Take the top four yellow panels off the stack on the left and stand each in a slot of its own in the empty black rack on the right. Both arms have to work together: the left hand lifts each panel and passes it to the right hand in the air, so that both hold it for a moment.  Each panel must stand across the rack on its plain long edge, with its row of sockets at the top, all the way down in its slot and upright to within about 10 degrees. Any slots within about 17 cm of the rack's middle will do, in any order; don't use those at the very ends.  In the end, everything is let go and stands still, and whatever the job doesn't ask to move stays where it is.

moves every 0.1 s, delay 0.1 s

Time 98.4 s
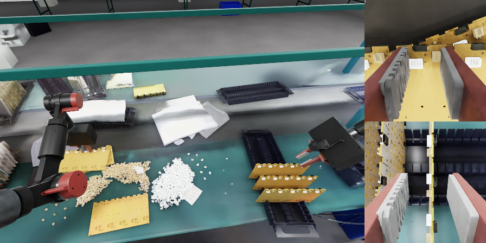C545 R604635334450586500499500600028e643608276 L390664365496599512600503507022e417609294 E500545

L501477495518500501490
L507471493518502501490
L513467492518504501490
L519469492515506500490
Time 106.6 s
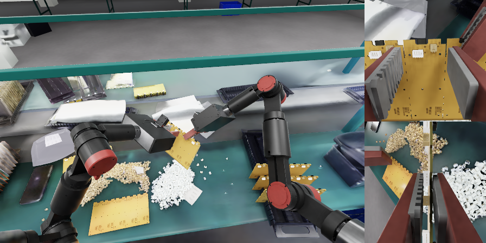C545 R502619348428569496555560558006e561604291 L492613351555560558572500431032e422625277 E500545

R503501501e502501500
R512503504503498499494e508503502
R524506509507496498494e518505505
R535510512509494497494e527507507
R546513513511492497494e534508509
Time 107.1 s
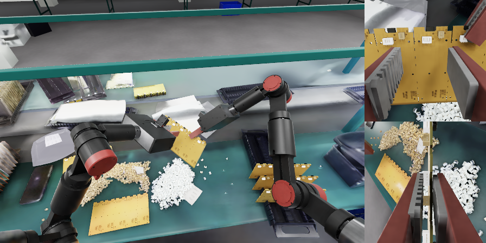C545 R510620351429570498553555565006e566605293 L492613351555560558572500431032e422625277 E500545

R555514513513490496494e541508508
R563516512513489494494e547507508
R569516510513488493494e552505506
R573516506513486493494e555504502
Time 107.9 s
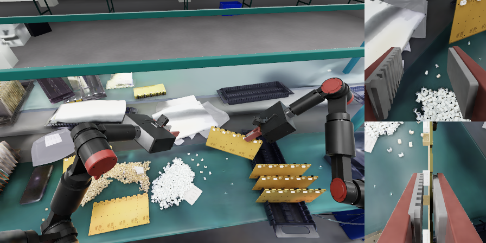C545 R565632356441581502526516595006e607609295 L492613351555560558572500431032e422625277 E500545

R567507486508487494494e549495486
R560505484506489495494e543494485
R552503484505490496495e537494485
R542502486504492497495e529494487
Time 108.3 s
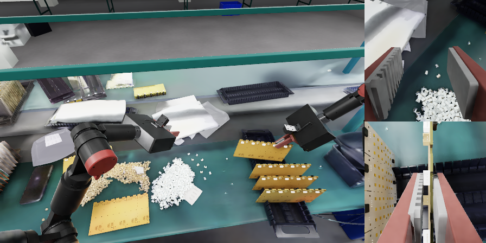C545 R592635351447585501507503600006e627607290 L492613351555560558572500431032e422625277 E500545

R530501489503494498495e521495489
R517500493501497499495e512497494
R507500497e504498498
hold
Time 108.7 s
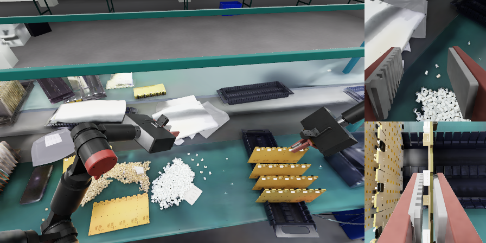C545 R603635347449586500500500600006e635605286 L492613351555560558572500431032e422625277 E500545

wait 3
R500501500
R500503499
R500503499
R500504499
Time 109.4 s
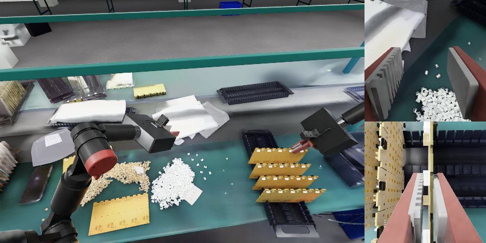C545 R603636346449586500500500600006e635606286 L492613351555560558572500431032e422625277 E500545

R500504499
R499502499
R500502500
R500502500
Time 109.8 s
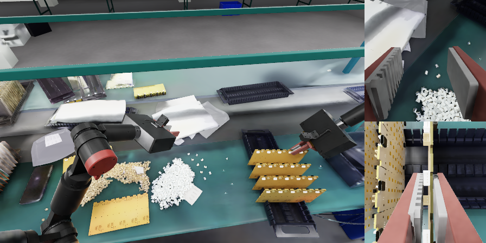C545 R603637346449586500500500600006e635606285 L492613351555560558572500431032e422625277 E500545

R500502500
R500502500
hold
hold
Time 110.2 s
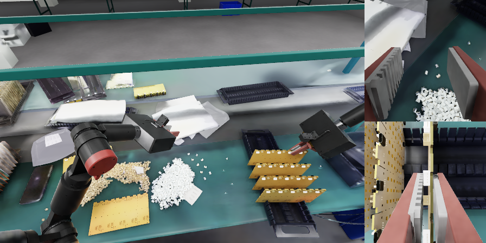C545 R603638346449586500500500600006e635607285 L492613351555560558572500431032e422625277 E500545

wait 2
R500501501
R500502502
hold
R500502500
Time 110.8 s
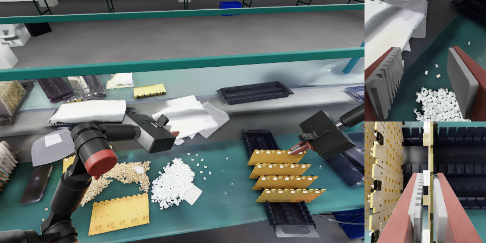C545 R603638346449586500500500600006e635607285 L492613351555560558572500431032e422625277 E500545

R500502500
R500502500
hold
R500502500
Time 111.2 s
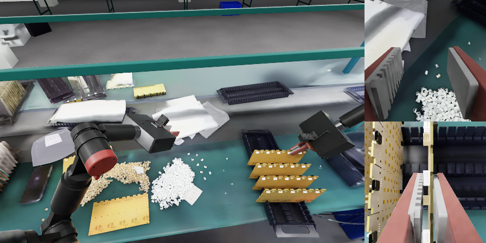C545 R603639346449586500500500600006e635607285 L492613351555560558572500431032e422625277 E500545

R500502500
R500502500
R500503500
R500504500
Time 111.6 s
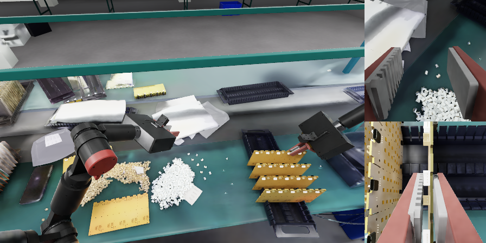C545 R603640346449586500500500600006e635607285 L492613351555560558572500431032e422625277 E500545

R500503500
R500503500
R500504500
R500504500
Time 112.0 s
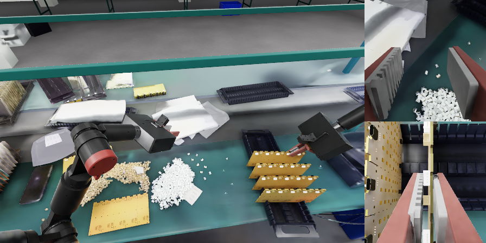C545 R603641346449586500500500600006e635608284 L492613351555560558572500431032e422625277 E500545

R500503500
R500503500
R500504500e495503500
R500504500e495503501
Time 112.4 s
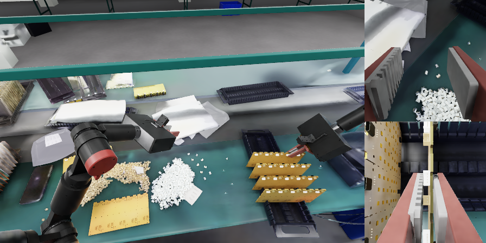C545 R603643346449586500500500600006e635608284 L492613351555560558572500431032e422625277 E500545

R499503500
R500503500
R500502501
R500502500
